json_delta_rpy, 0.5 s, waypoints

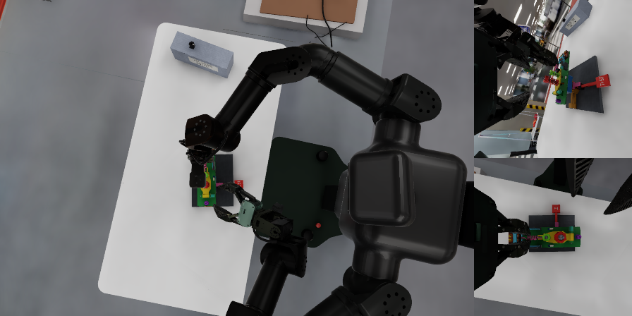R 502 -19 143, -2 12 -99, 98 22 1, 12. L 427 96 237, 87 -18 -46, 4 95 -30, 64. Camera 368 57 1193, 2 -11 -99, -98 -22 1

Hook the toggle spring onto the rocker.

{"right": {"position": {"x": 1.2, "y": 2.8, "z": 2.1}, "rotation": {"roll": 0.4, "pitch": -0.1, "yaw": 0.1}, "grip": 0.00}, "left": {"position": {"x": 0.1, "y": 0.0, "z": 0.2}}}
